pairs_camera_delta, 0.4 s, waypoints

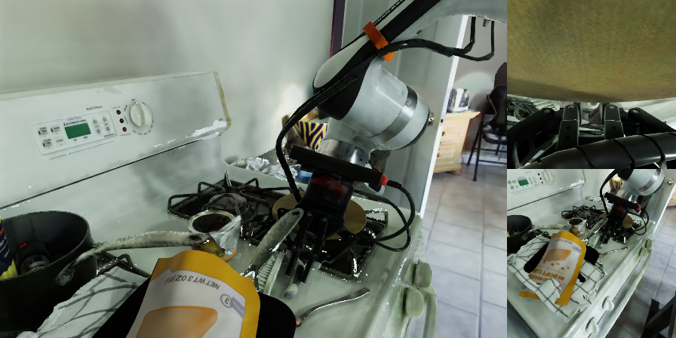R 71 162 548, -39 89 -24, 88 29 -37, 23. Camera 373, 0 -93 -36

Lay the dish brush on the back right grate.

position x=+0 y=+3 z=-1 rotation rx=+0.5 ry=+0.2 rz=+0.2 grip=-22
